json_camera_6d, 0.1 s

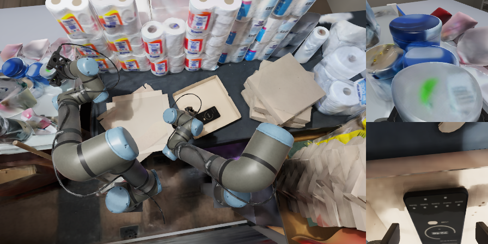R 96 -16 1218, 50 4 87, -37 -89 25, 88. L -644 -240 992, -85 -5 53, 24 -92 29, 78. Camera 1205, 3 -29 -96
{"right": {"position": [0.096, -0.016, 1.218], "rotation": [-0.786, 0.445, 0.430, -0.367, -0.895, 0.255], "gripper": 0.088}, "left": {"position": [-0.644, -0.240, 0.992], "rotation": [-0.473, -0.376, -0.796, 0.243, -0.925, 0.293], "gripper": 0.078}}

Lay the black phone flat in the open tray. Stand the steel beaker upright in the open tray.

{"right": {"position": [0.110, -0.019, 1.208], "rotation": [-0.823, 0.395, 0.407, -0.312, -0.915, 0.258], "gripper": 0.088}, "left": {"position": [-0.644, -0.240, 0.992], "rotation": [-0.475, -0.375, -0.796, 0.243, -0.925, 0.292], "gripper": 0.038}}
